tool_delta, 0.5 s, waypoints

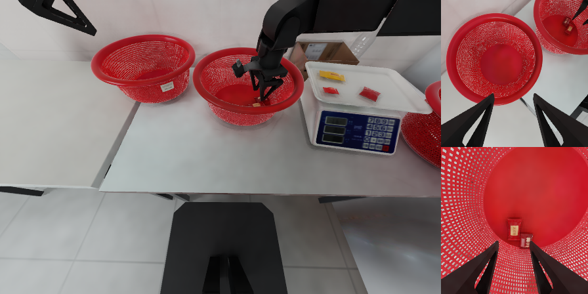R 136 272 369, 1 100 0, -29 1 96, 53. L -304 105 374, 36 86 35, 70 0 -72, 66. Base. Camera 348, 1 87 49, 100 -1 0

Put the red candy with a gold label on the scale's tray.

R503501506500501499499 L500500500500500500499
